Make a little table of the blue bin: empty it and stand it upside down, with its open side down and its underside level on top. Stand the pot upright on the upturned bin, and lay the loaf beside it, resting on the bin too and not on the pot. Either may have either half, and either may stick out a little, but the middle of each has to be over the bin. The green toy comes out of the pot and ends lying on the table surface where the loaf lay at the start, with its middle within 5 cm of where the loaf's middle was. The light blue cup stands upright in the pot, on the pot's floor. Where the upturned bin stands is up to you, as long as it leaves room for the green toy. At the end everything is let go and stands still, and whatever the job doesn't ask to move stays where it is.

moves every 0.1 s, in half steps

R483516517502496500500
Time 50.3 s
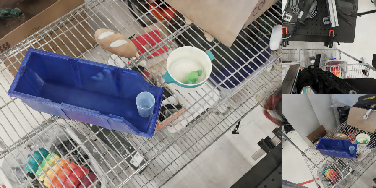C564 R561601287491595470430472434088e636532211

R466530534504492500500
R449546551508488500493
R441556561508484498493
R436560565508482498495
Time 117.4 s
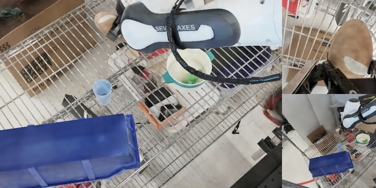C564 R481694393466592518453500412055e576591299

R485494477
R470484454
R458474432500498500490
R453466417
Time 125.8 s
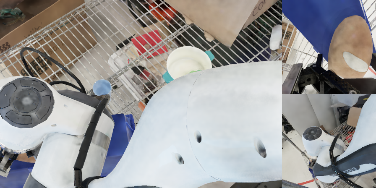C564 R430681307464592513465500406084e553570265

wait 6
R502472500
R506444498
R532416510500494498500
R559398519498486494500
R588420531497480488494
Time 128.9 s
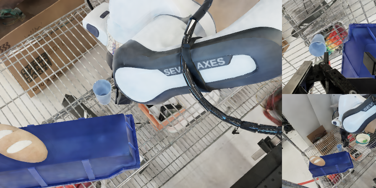C564 R486677339484599495516497401064e582555282

R560522539496478492500
R568526546496476492500
R554522541496480492500
R555524547498480492493
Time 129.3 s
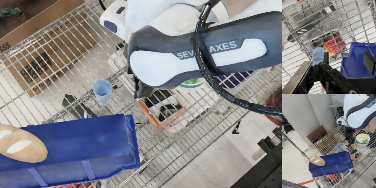C564 R496681343488599491525494403063e584556284

R559526549499476490493
R565528558499474490494
R551522553501480490500
R555524559501480490500
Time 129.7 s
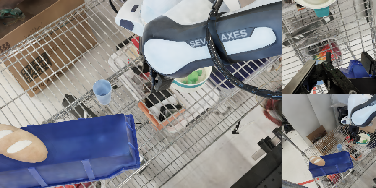C564 R505684348492599489535492407057e587557287

R559526561501478490500
R568530568501474488500
R555524561501480490500
R557526563501478490493
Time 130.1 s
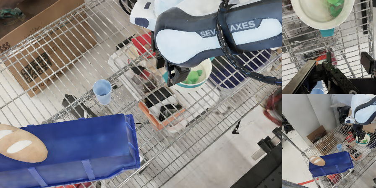C564 R515688353497599487544490411055e589559290

R561528563501478488493
R566530566501476488495
R555526561501480490500
R549524557501482490500
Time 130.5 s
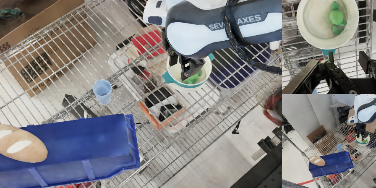C564 R524691359502599487552487415049e591562292

R543520552501484490500e495530520
R539518550500484492500
R534514546500486492500
R528512542502488492500
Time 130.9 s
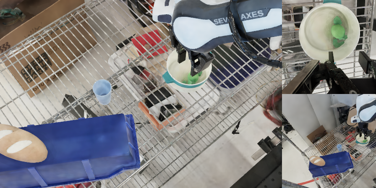C564 R530693363505599486557486419049e592564294

R522512537502490492500
R520510535502490492500
R518510535502492492500
R518510535502492492500
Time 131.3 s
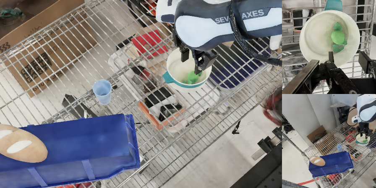C564 R532694364507599486559485421049e592565295

R520510535502492492500
R516510533502494494500
R512508531502494494500
R508506529502496494500
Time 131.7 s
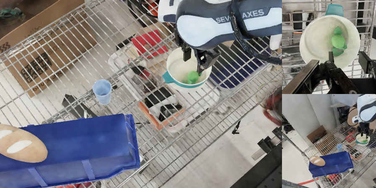C564 R534695366508599486560484422049e592565295

R507504526502496494500
R507504526502496496500
R505504524
R503504522
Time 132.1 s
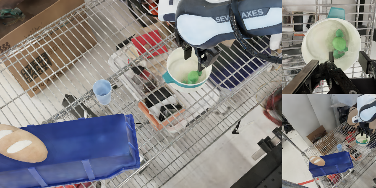C564 R535695367509599487561484422049e592566296

R501504516
R500502508
hold
hold
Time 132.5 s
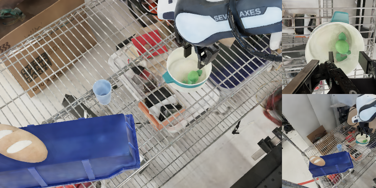C564 R535696369510599487561484423049e591568297

R500496496
R500496496
R500496496
R500496496
R500496496
R500498496
R502498496
R502498496
R502498496
R502498496
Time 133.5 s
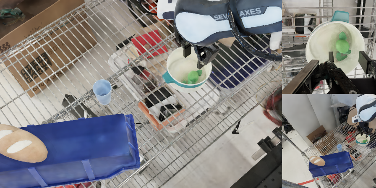C564 R534696369510599487561484423049e591568297

R502498496
R502498496
R502498496
R502498498
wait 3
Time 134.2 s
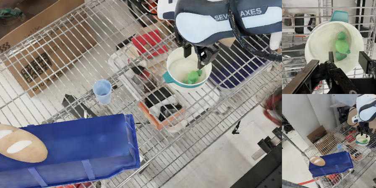C564 R535696369510599487561484423049e592568297

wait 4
R498528498
R496554496
R496554496500498500500
R494568502
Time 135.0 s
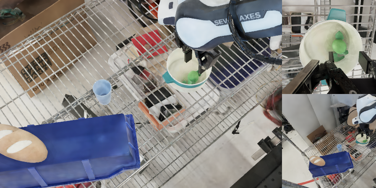C564 R535699366510598486562482423049e591569297

R494570508
R491570510
R491566512
R491552514
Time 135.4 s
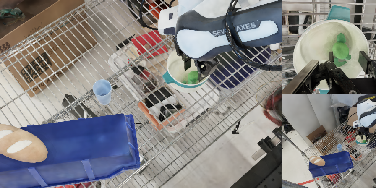C564 R536707365510598485563482424049e591572299

R489544515
R491538518506502500500
R491536518506502500500
R491538518506502498500
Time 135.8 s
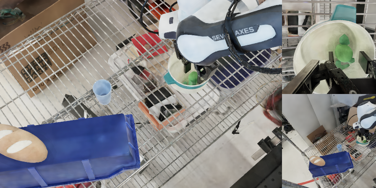C564 R536710365510598485563482424049e591574300

R491540516506502498500
R489540515506502498500
R489536517506502498500
R489530517506502498500
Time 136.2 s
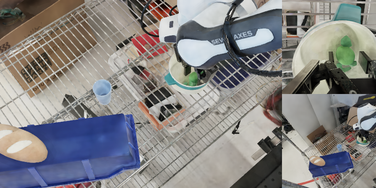C564 R536712364510598485563482424049e590575300

R487524519506502500500
R487522521506504500500
R487520521506504500500
R487520521506504500500
